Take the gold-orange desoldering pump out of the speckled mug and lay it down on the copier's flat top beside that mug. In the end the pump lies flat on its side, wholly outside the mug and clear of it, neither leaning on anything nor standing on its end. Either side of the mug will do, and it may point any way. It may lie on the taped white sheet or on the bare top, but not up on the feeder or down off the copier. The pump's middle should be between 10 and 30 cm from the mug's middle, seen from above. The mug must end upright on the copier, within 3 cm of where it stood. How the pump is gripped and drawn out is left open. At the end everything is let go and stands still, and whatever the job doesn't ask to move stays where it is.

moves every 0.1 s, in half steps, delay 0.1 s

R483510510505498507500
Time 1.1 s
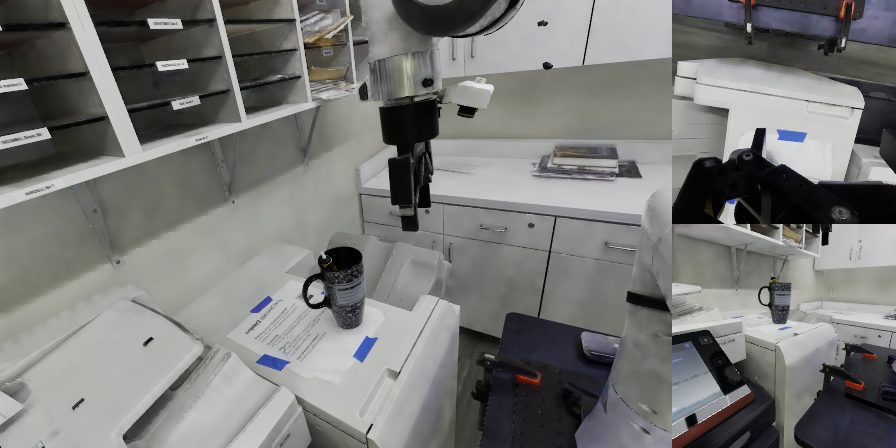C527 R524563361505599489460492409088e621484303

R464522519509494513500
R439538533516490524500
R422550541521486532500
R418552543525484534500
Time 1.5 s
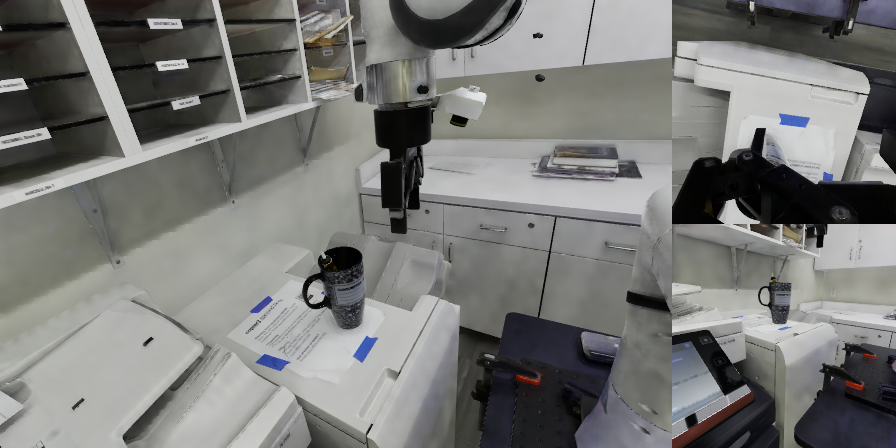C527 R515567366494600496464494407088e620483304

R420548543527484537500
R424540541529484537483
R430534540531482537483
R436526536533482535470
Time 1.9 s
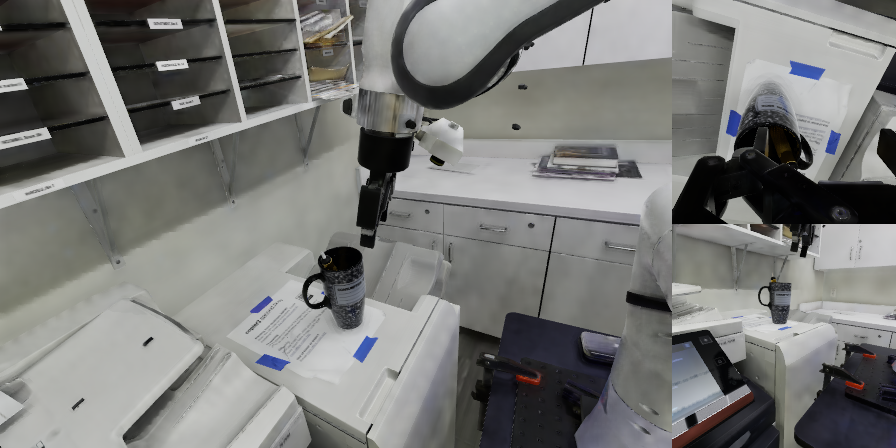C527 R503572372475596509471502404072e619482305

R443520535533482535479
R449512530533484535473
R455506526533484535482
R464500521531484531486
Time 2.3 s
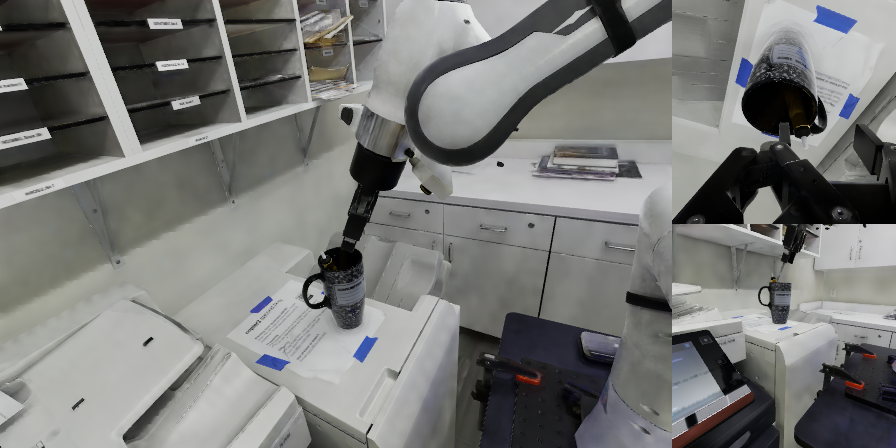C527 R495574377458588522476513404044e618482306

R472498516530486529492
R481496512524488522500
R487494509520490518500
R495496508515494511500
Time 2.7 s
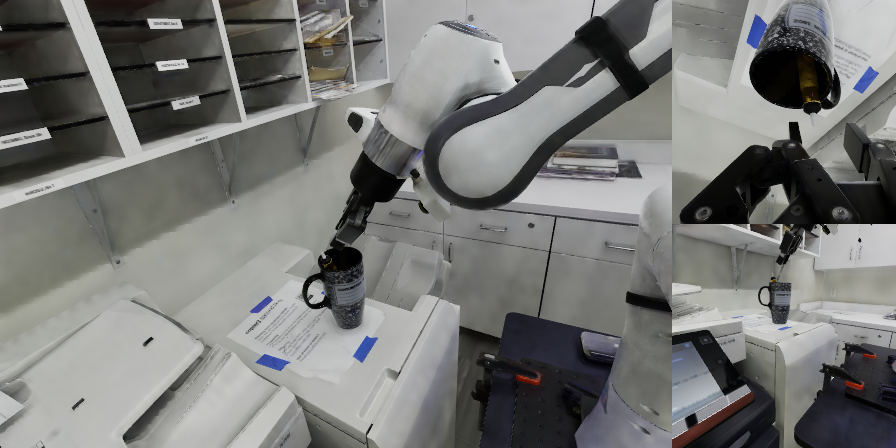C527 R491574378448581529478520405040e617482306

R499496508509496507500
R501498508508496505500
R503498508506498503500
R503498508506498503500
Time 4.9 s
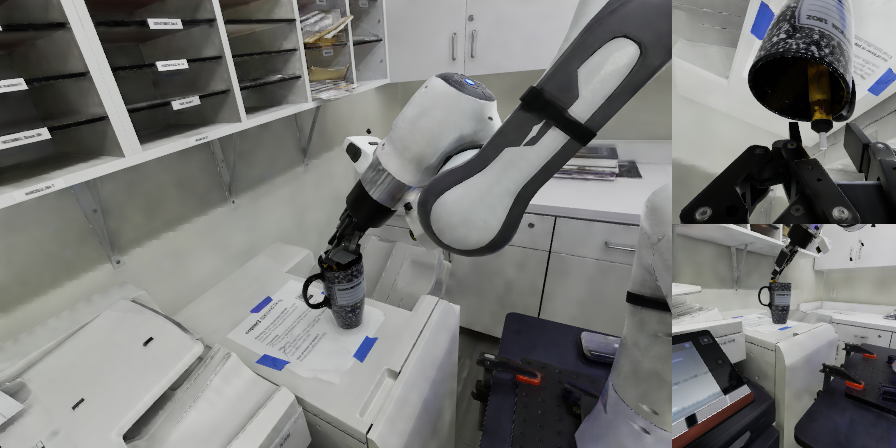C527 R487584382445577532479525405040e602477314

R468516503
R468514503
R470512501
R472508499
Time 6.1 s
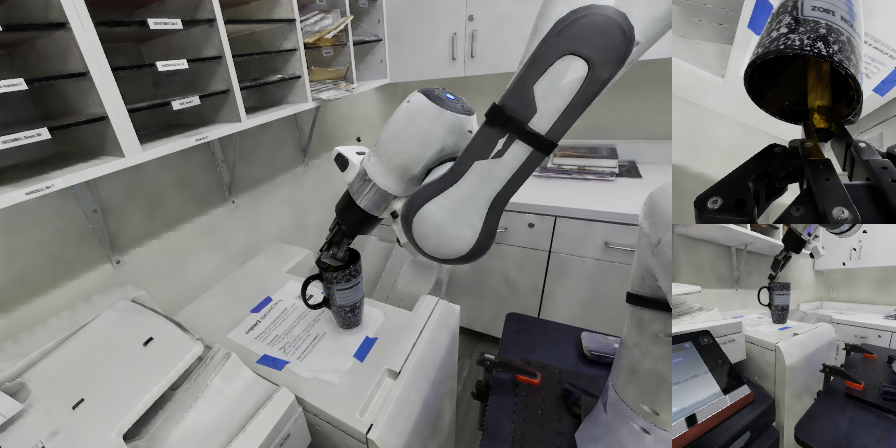C527 R482587383445577532480524405019e595476318

R498502496
R500502496
R501502494
R501502494
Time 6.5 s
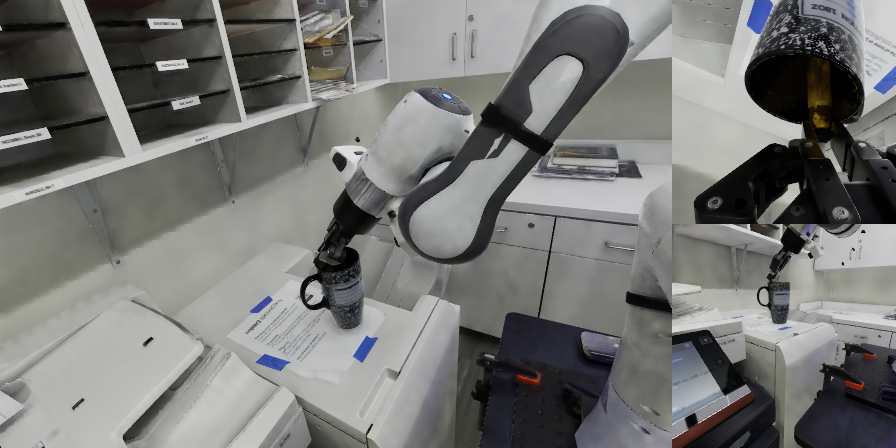C527 R482586383445577532479524405019e594476319

R500502496
R504502498
R504502500
R506502503
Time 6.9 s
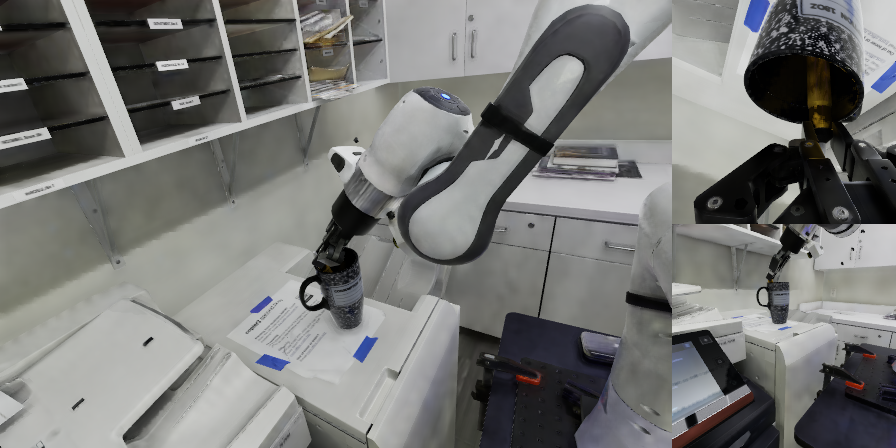C527 R481586382445577531480524405019e594476318

R506502503
R508490505
R510478505
R510448505
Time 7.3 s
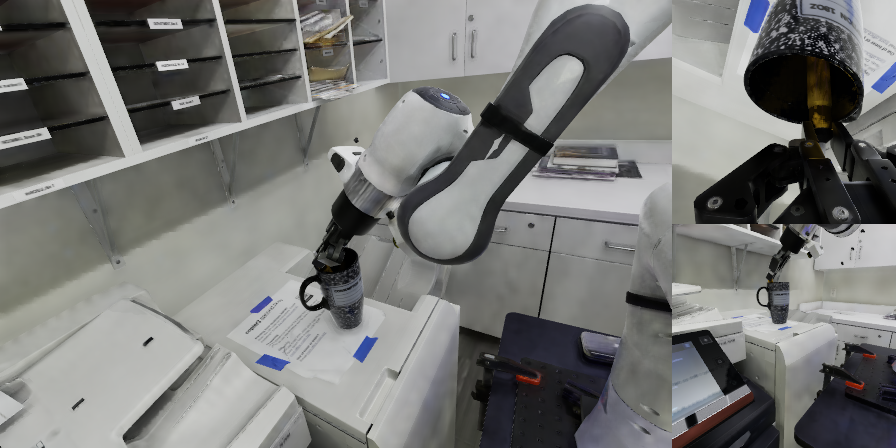C527 R481586382446578531479524405019e595476318

R510416505
R506374505
R504342500501500506490
R502326496501498506490
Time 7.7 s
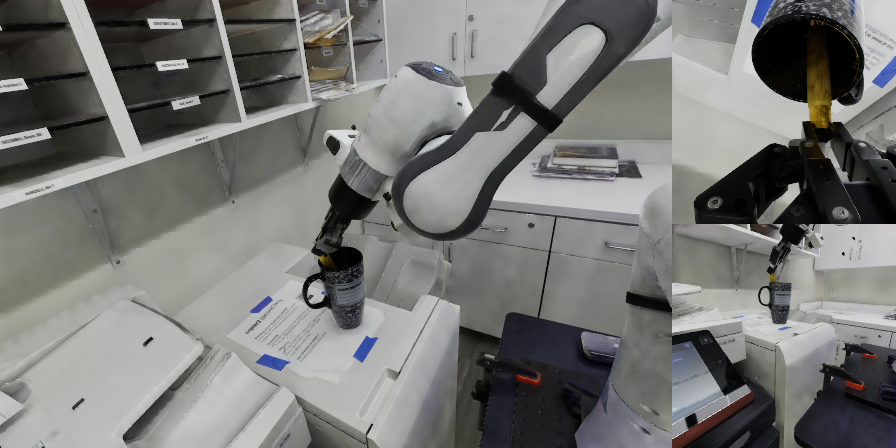C527 R482576384448579531479523405019e603477314

R501322488501498506490
R501334486501498506490
R501348488501498506490
R501396492
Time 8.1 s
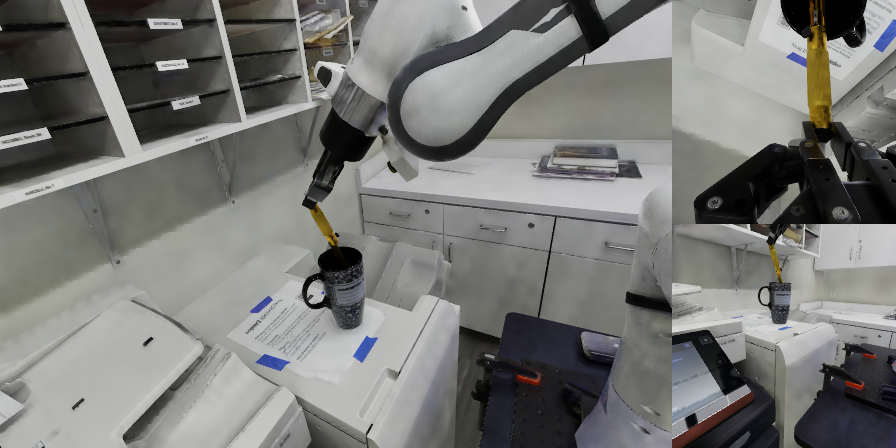C527 R482550383447578532479524405019e616481307

R500438496
R498472496
R498488498
R496490498
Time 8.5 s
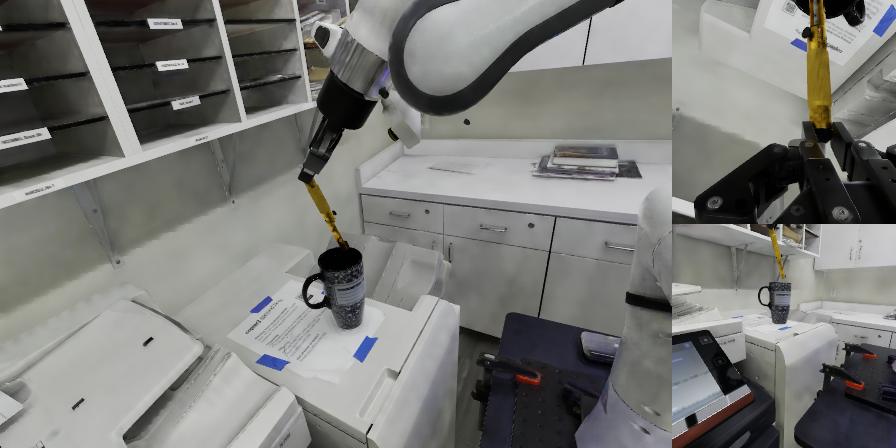C527 R482546383447578532479524405019e619482306

R496488498
R496488500
R498490500
R500492502
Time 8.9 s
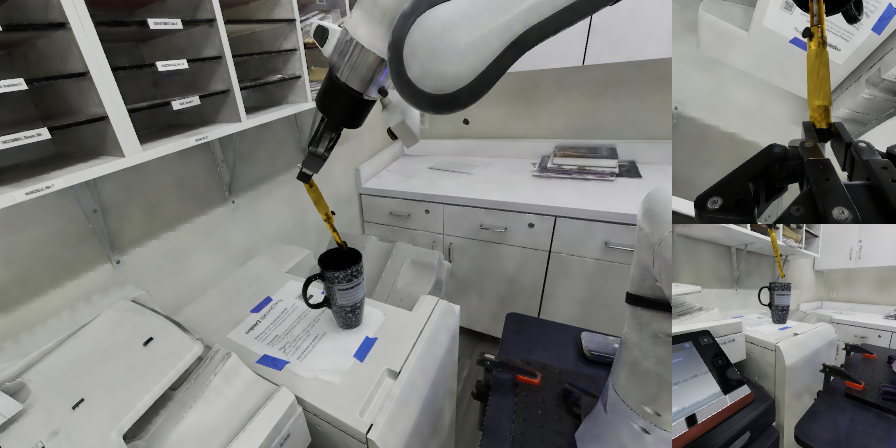C527 R481545382446578531479524405019e619482306

R502496502
R504498502
hold
hold
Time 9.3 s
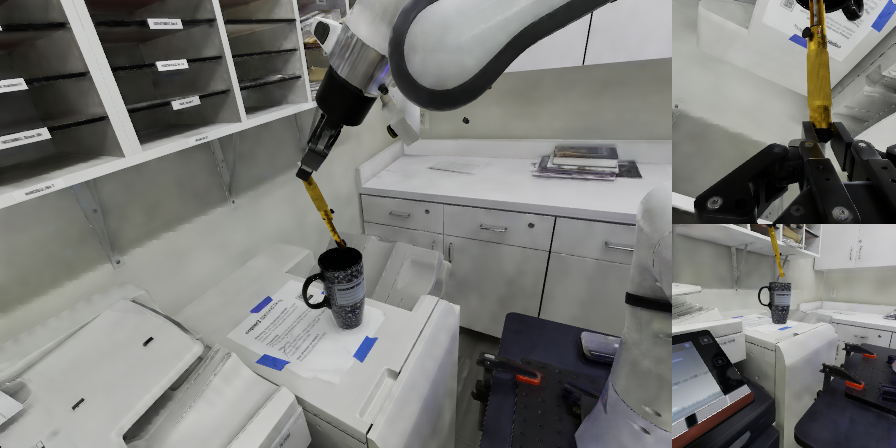C527 R482544383445578531478523405019e619483306

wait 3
R498504500494504495490
R496506502487512493490
R490508503475524488490
R479506506467534485490
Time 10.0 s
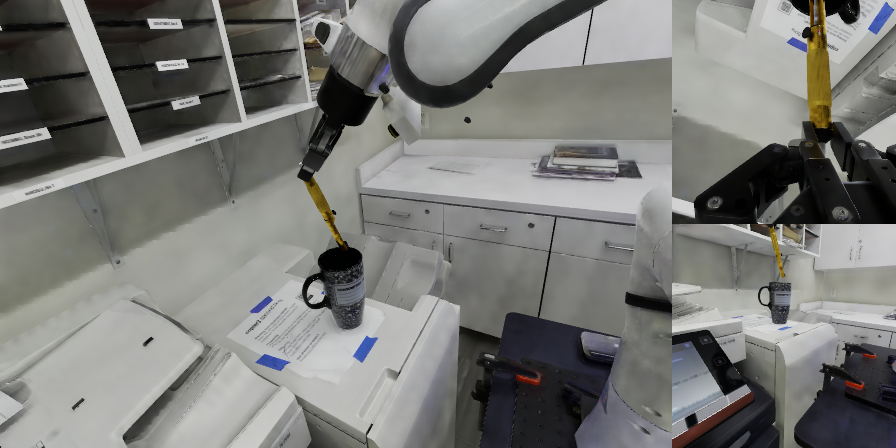C527 R483545382449581528474517405019e617482307

R467508509460544480490
R457514514454552478490
R450522520452558478490
R444530525452560478490
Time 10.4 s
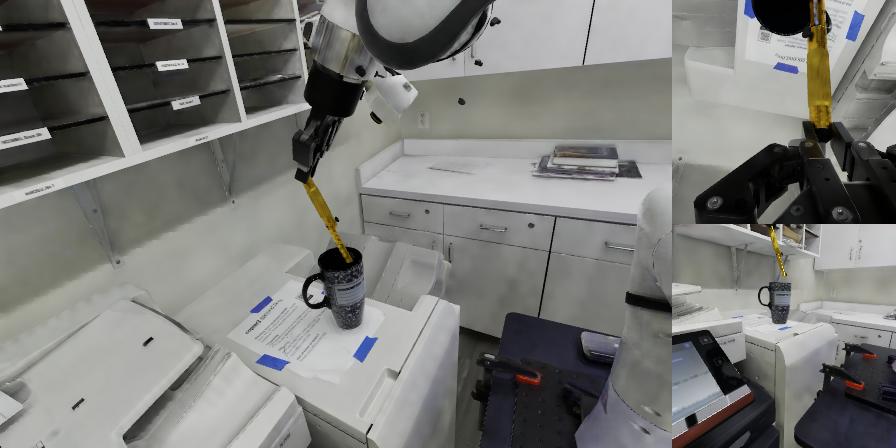C527 R481546381460589520457501410019e610479309

R439542529454564478490
R435550530454566480490
R426568535457568482490
R422584539461572484490
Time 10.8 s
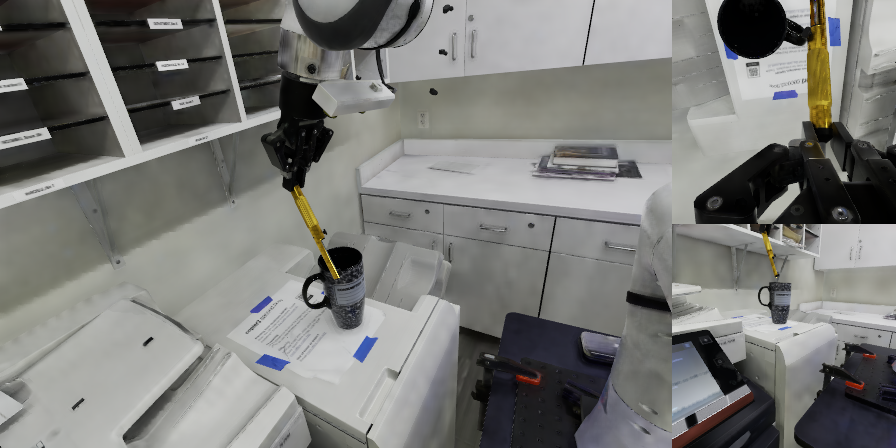C527 R473553384473596508429486431019e593476317

R421610547465572487490
R423628553469572489490
R430642562471568491490
R433648570472564493490
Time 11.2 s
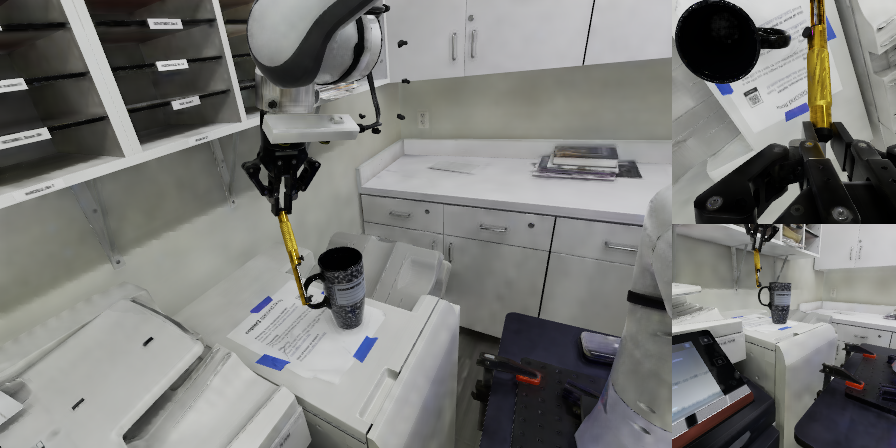C527 R465570390479598500410481460019e577477326

R445652573468560495490
R453652578462560495490
R463646579455558492490
R468640581449558491490
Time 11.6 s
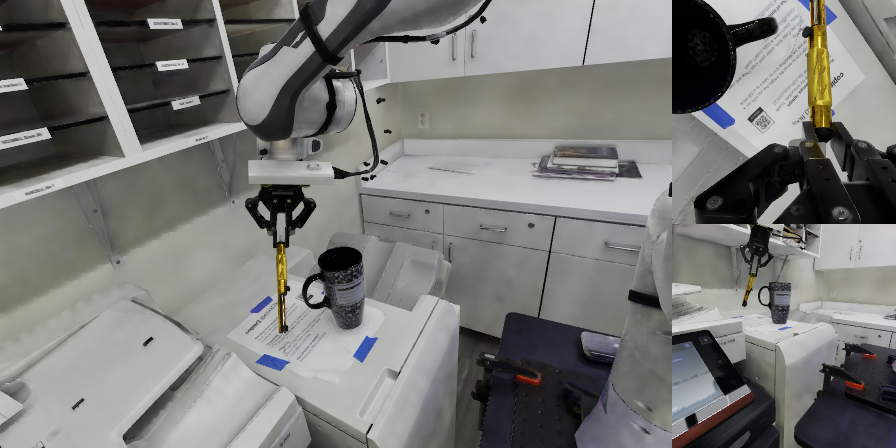C527 R461589398480597489403479486019e563482337

R475630576443556491490
R478622568441554489490
R480614564439552488490
R478608560437552488490
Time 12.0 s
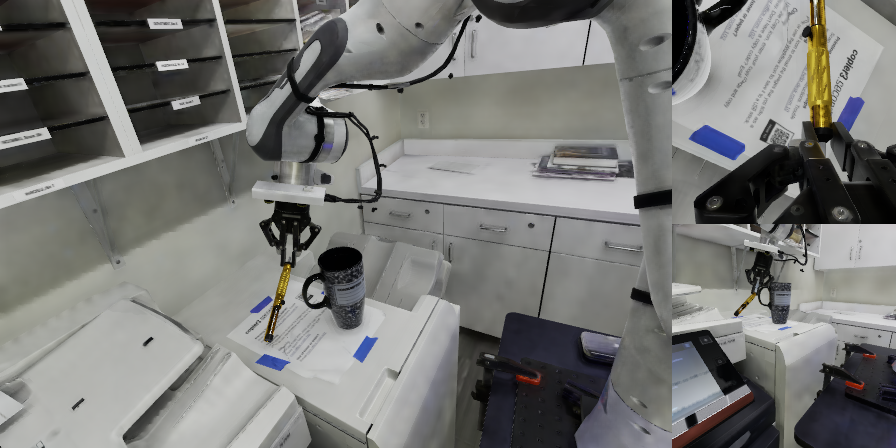C527 R460607407478592468403482516019e551492351

R477598554443548489490
R475590550447546489490
R474574540457538490490
R473562530465532491490
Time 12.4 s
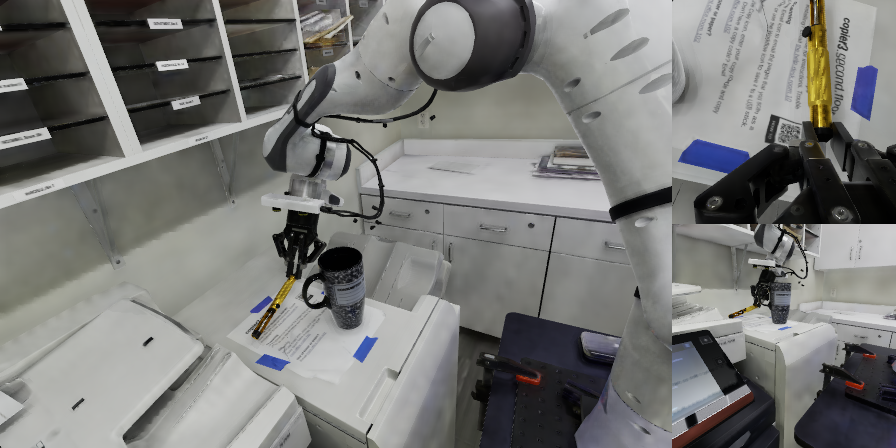C527 R459621415472582451409494541019e544506364

R476546518477522492490
R481536508483514492490
R486526503488510495490
R490520499490508495490
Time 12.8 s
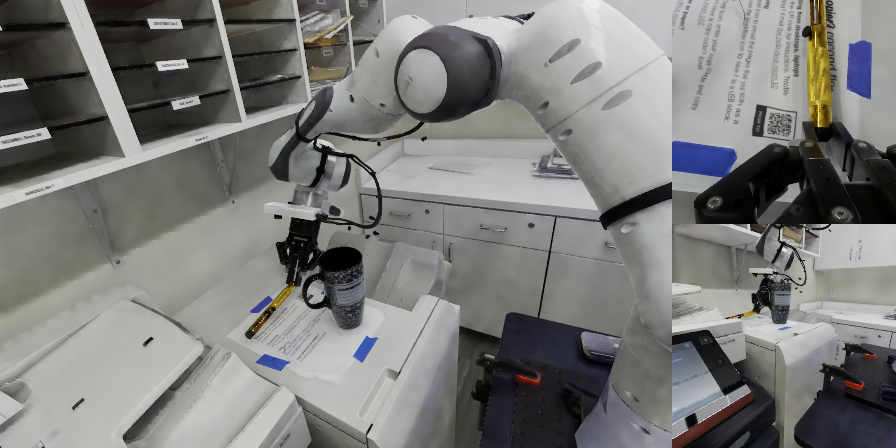C527 R457625417471580448411497545019e542512369

R494518499490508495490
R496516498490508495490
R496516498490508495490
R496516498492508495490
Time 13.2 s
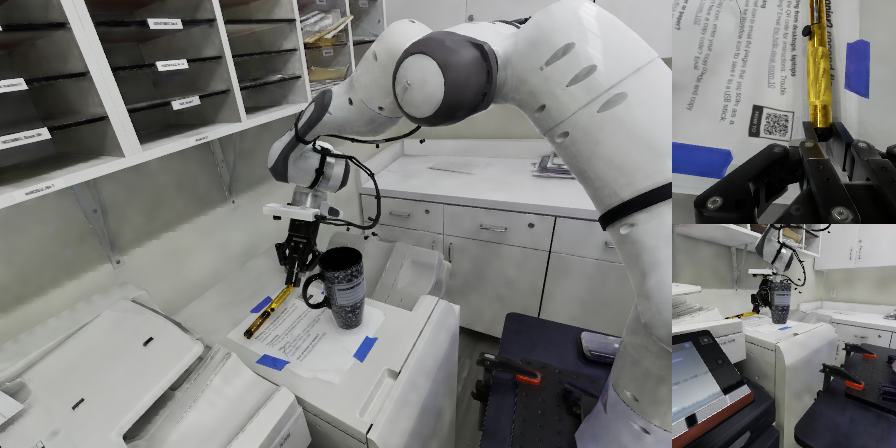C527 R457625417471580448411497545019e542513369

R496514498492508495490
R496514498492508497490
R498512500492506497490
R498510500494504499490
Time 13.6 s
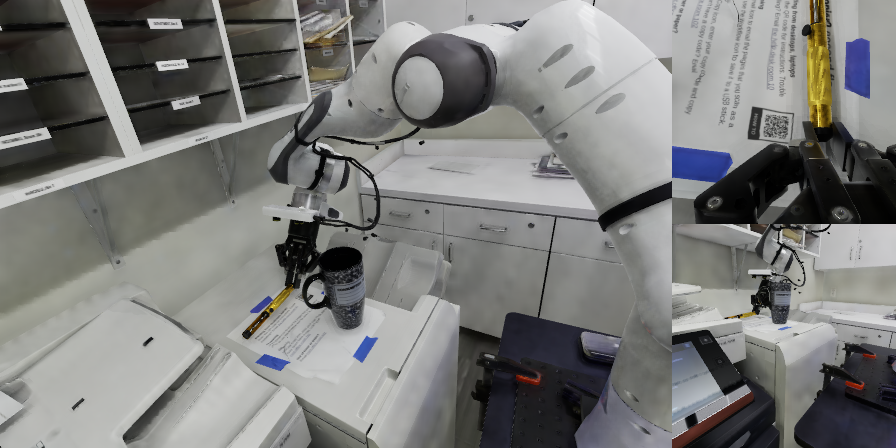C527 R457627416471579447412500547019e542514370

R500504502
hold
hold
hold
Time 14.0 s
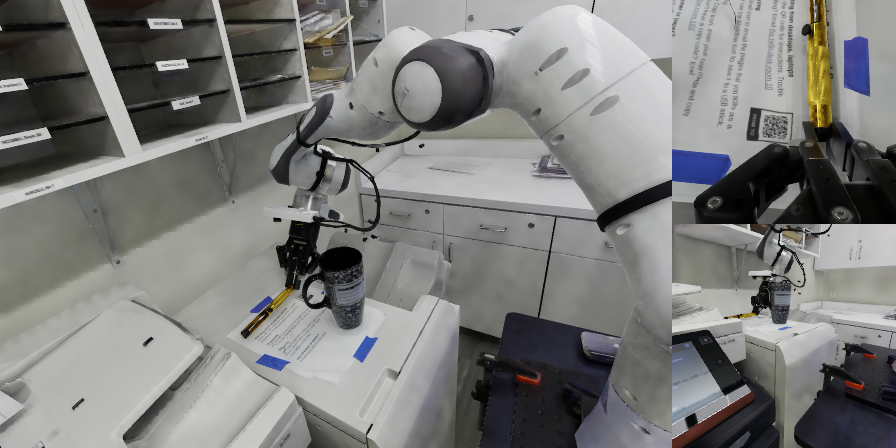C527 R457627417470578445412501548019e542515371

hold
R500502500502500500514
R500502500502500500513
R500500500502500500523
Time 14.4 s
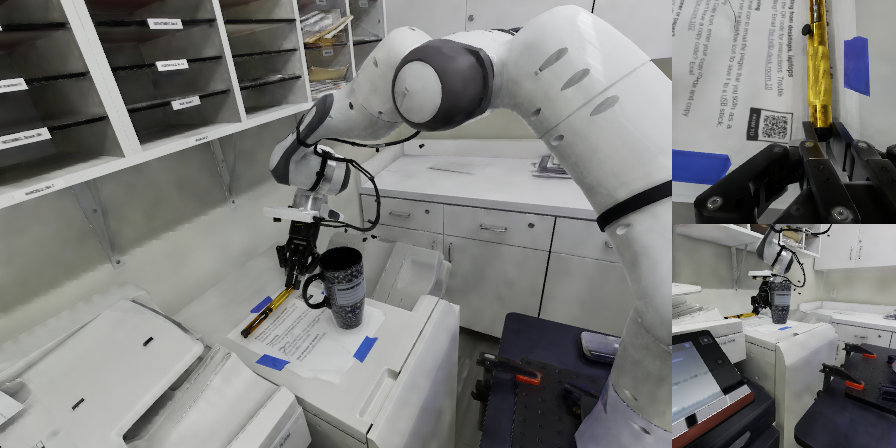C527 R457627417470578445412501548027e542515371

R500496502502500500516
R501476506502500500526
R505456511502500500518
R510422517502500500540
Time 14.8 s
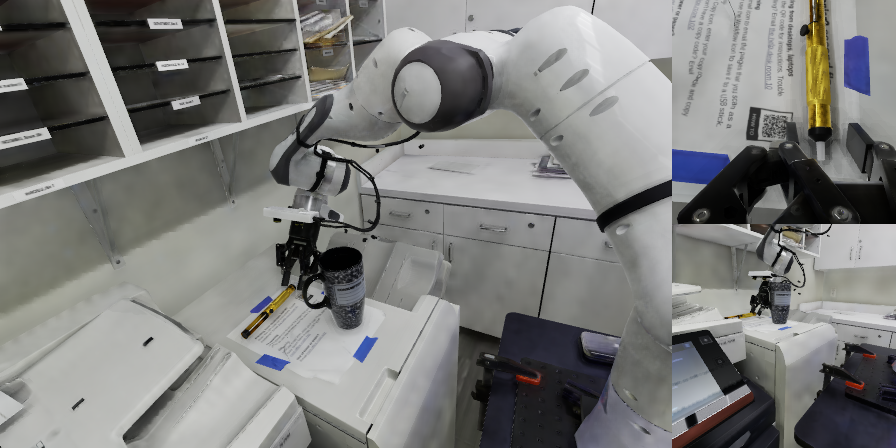C527 R456627417470578446413500548053e542514371

R518394520500500498536
R526374520500498498527
R532370521500498496518
R531406511501498494510
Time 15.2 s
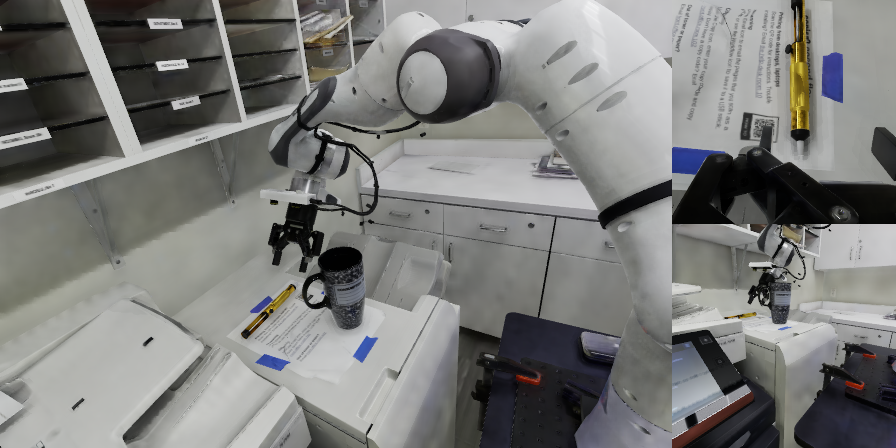C527 R456610422468578446413498549088e544511370

R528444503501498494500
R524478496501498494500
R523494492501498492500
R523496492501498492500
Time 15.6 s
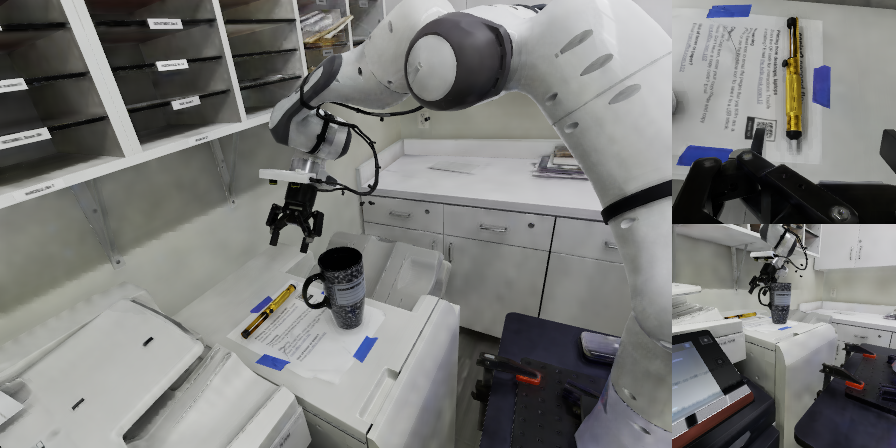C527 R456606423467578446413498549088e546509369

R523496492501496492500
R519496494
R512494495
R506492497
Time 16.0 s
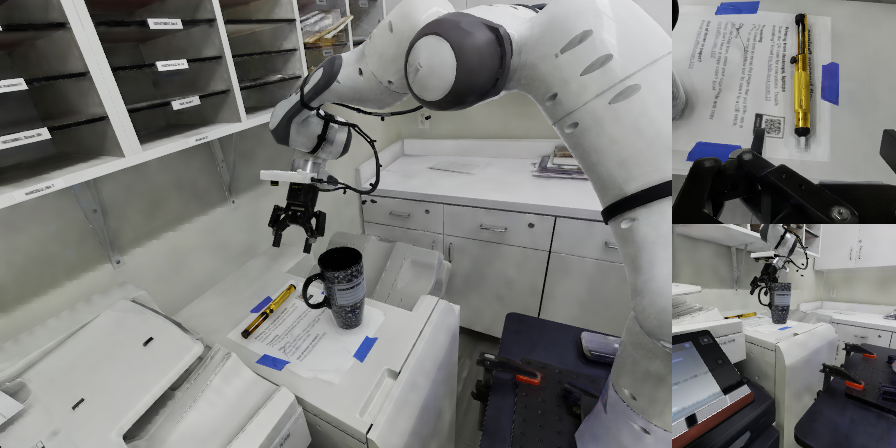C527 R459606422471579445412501548088e546509369

R502492496
R502494496
R502498496
R502502496
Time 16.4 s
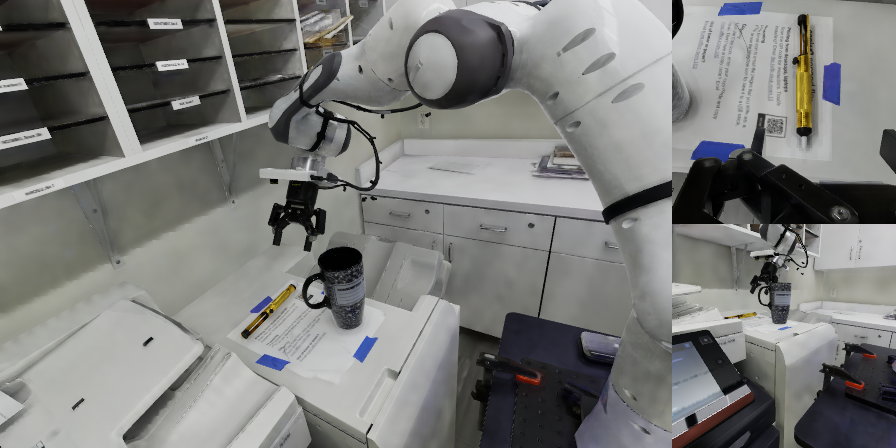C527 R459605422471579446412501548088e546508368

R502504498
hold
hold
hold
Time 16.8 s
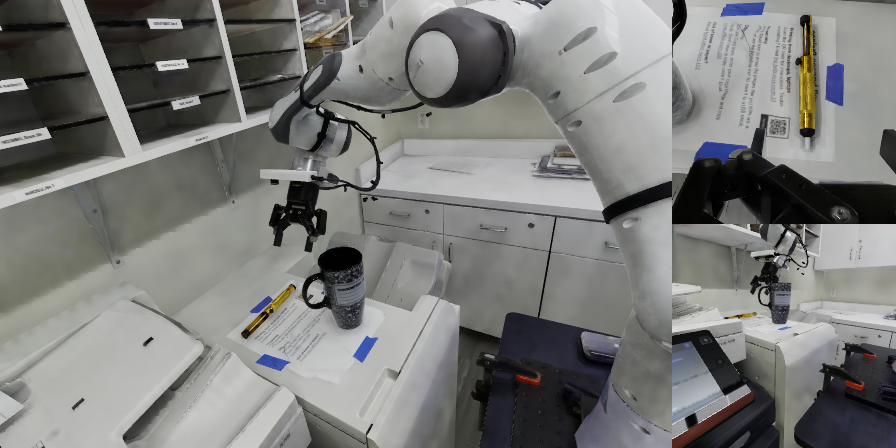C527 R460605421471579445412501548088e546508368

hold
hold
hold
hold
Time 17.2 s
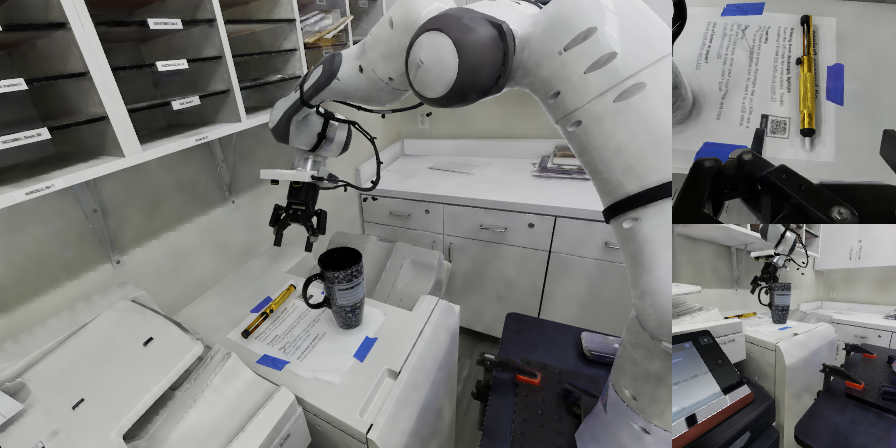C527 R460605421471579445412501548088e546508368

hold
hold
hold
hold
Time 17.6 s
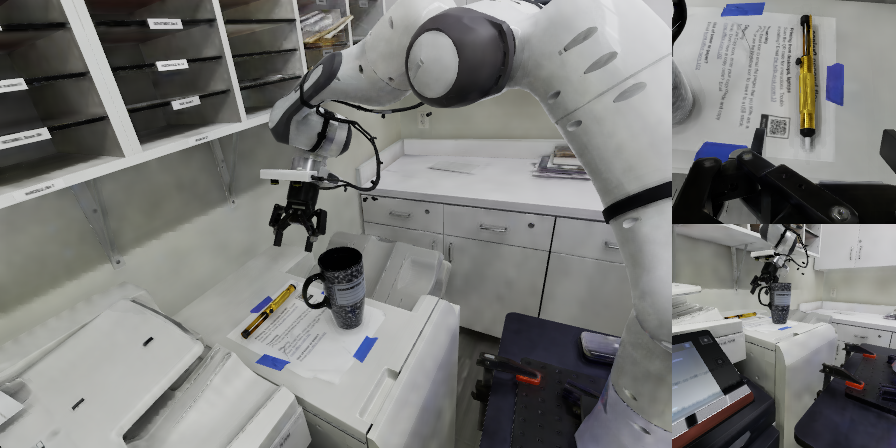C527 R460605421471579445412501548088e546508368

hold
hold
hold
hold
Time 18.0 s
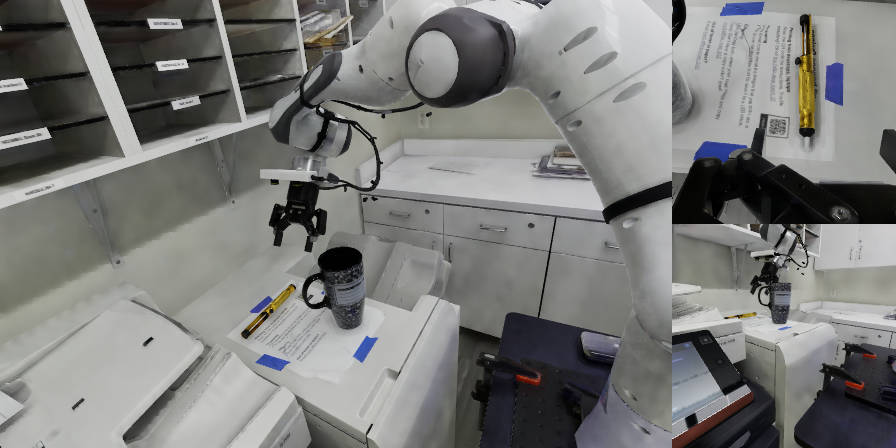C527 R459605422471579446412501548088e546508368

done
